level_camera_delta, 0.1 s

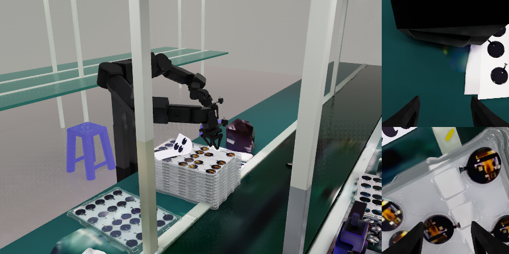R 111 658 1536, 22 97 5, 56 -8 -82, 50. L 153 695 2051, 47 86 -21, -40 -1 -91, 56. Camera 861, 0 34 94, 100 0 0

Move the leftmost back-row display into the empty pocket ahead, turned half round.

R530498492504513494501 L500500500500500500501
